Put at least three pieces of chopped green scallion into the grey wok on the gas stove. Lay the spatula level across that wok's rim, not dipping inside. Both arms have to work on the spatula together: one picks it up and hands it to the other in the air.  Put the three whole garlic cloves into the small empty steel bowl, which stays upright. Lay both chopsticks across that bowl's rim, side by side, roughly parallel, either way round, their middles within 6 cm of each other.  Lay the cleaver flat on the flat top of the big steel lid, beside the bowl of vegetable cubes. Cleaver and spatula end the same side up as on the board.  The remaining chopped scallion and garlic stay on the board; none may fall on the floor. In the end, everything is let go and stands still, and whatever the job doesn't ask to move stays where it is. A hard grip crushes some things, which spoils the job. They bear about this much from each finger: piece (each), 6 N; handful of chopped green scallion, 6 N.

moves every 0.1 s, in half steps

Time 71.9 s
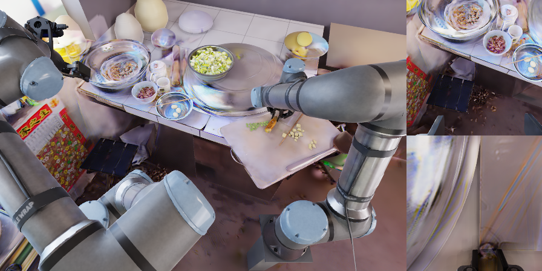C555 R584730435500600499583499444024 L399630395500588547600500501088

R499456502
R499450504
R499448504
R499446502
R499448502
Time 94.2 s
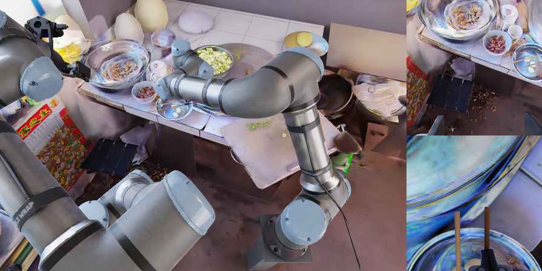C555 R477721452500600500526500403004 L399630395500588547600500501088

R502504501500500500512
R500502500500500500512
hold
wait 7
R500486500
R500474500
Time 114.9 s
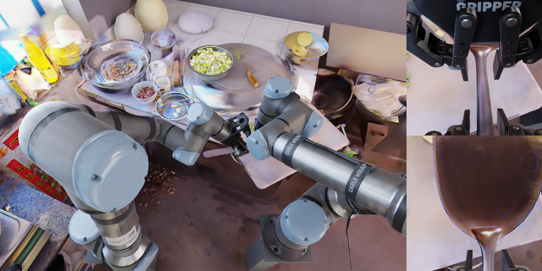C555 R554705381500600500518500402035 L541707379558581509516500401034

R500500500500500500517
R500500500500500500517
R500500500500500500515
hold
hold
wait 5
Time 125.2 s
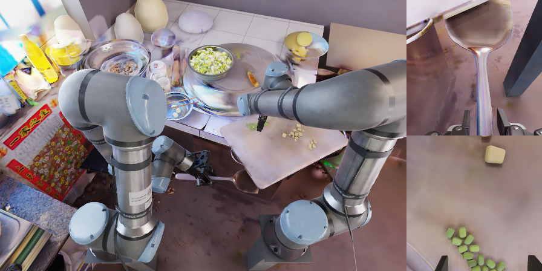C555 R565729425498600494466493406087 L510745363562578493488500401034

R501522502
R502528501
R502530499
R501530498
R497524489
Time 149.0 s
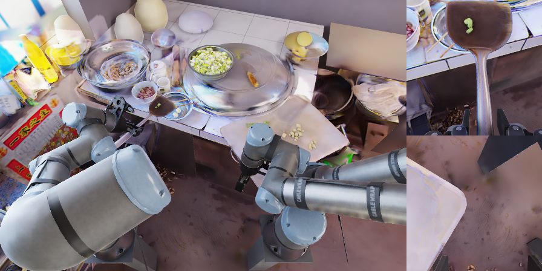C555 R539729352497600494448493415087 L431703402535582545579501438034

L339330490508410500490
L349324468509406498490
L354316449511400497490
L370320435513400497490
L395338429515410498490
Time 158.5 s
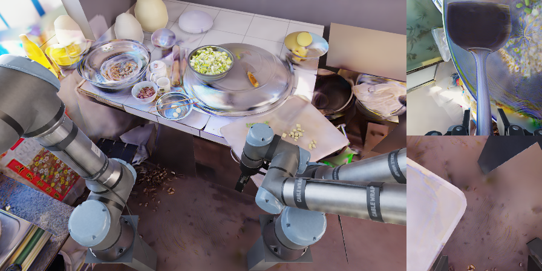C555 R539729352497600494448493415087 L310663303522554419514581557034

L517554474547456572490
L506550477548458577490
L494542482549460579490
L484532483547464581490
L474520487546468583490
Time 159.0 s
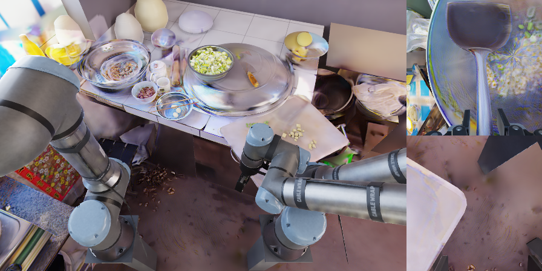C555 R539729352497600494448493415087 L311670299511579439471561574034

L468508487542472582490
L466496489541476581490
L464484488537480578490
L466474489532484575490
L468468489527486569490
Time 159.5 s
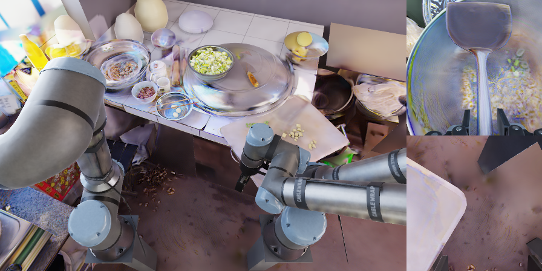C555 R539729352497600494448493415087 L306670298483588457443527578034

L473464491523490562490
L477464492517492552490
L483468493513494543490
L489474495510496532490
L492482498507498520490
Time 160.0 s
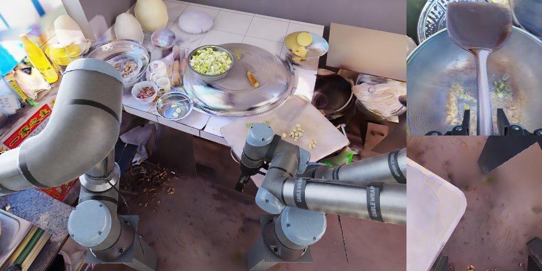C555 R539729352497600494448493415087 L302665297462585463436504577034

L496490499503500511490
L498494499503500505490
hold
hold
hold
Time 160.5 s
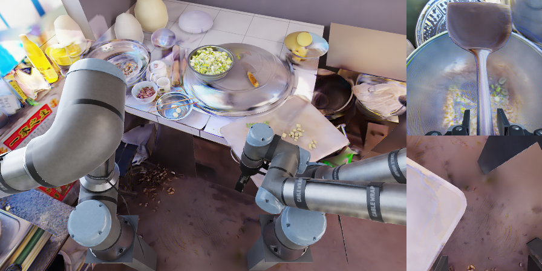C555 R539729352497600494448493415087 L302664296459584464436501577034

hold
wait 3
L490522491498500501490
L470562473497500505490
L456602457494500507490
L455612453494500507490
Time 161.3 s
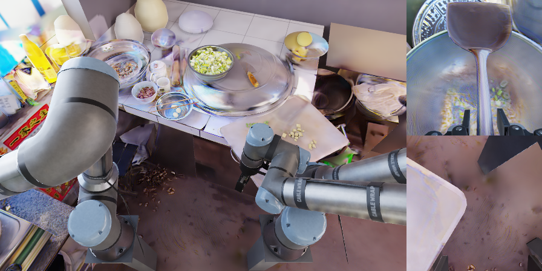C555 R539729352497600494448493415087 L299670294457583464436501577034

L467590462495500505490
L479560476
L489534487
L494518492
L497510497
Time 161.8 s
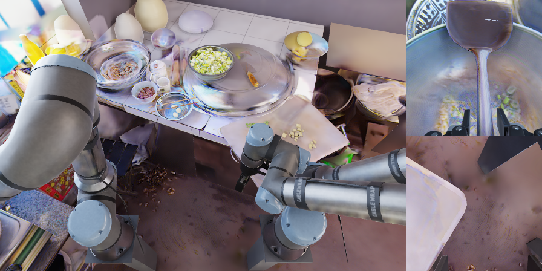C555 R539729352497600494448493415087 L296679290456581462436501577034

L499504498
hold
hold
hold
hold
L502498501500500500519
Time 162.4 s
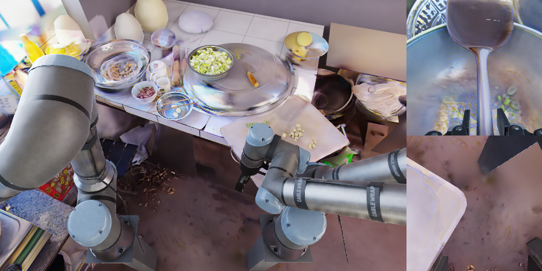C555 R539729352497600494448493415087 L295679290456581462436501577034

L502498501500500500519
L502498501500500500519
L502498501500500500519
L501498502500500500513
hold
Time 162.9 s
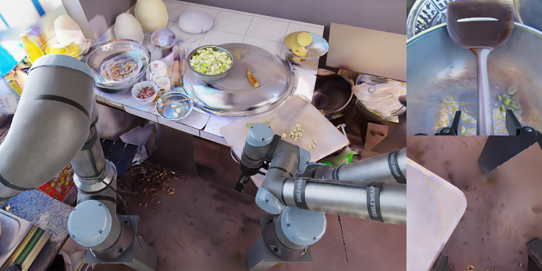C555 R539729352497600494448493415087 L295680290456581462436501577053

hold
hold
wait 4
R500490500 L501488502
R500480500 L505476503
R498470501 L509466506
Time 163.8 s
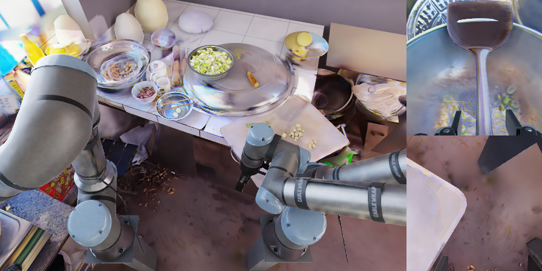C555 R539728351497600494448493415087 L296679290456581462436501577053

R498464501 L512460509
R498460501 L514458510
R500460500 L513456512
R500458500 L513456512
R500458500 L513454512
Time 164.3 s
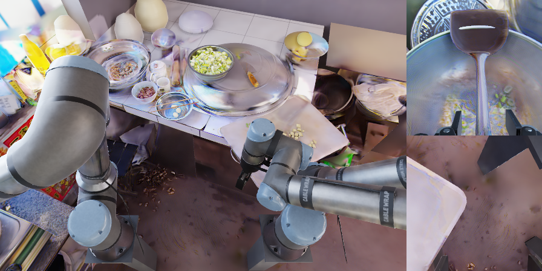C555 R539722352497600494448493415087 L298672292456581462436501577053

R500458500 L513454512
R500458500 L513454512
R500458500 L514454510
R500458500 L514456510
R500468500 L511466507
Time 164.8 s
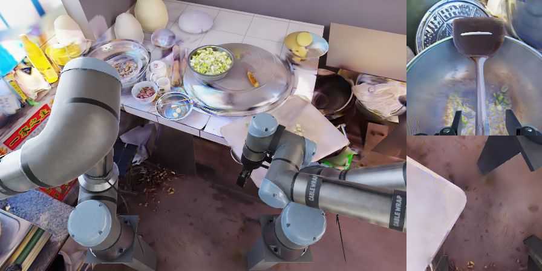C555 R539716351497600494448493415087 L300665294456581462436501577053

R499478502 L507478506
R498486501 L505488503
R498492501 L501494502
R500496500
hold
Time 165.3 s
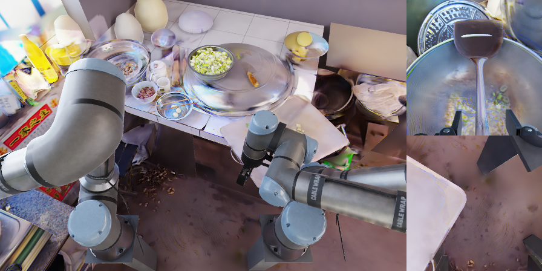C555 R539714352497600494448493415087 L300663294456581462436501577053

hold
hold
hold
hold
hold
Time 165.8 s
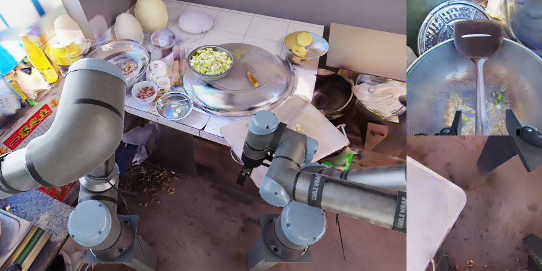C555 R539714352496600494448493415087 L300663294456581462436501577053

hold
hold
hold
hold
hold
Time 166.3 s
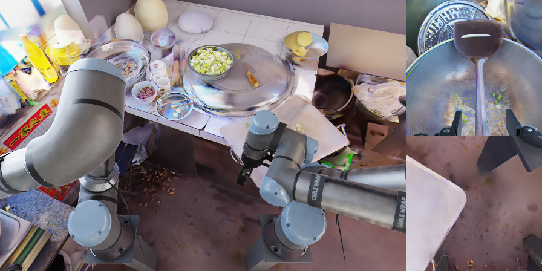C555 R539714352496600494448493415087 L300663294456581462436501577053

hold
hold
hold
hold
hold
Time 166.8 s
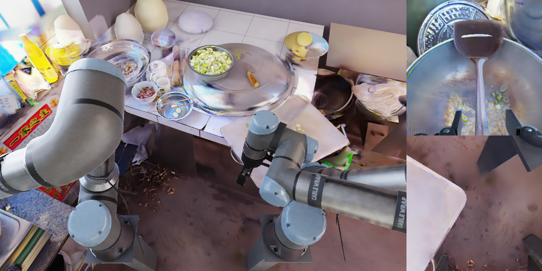C555 R539714352496600494448493415087 L300663294456581462436501577053

done
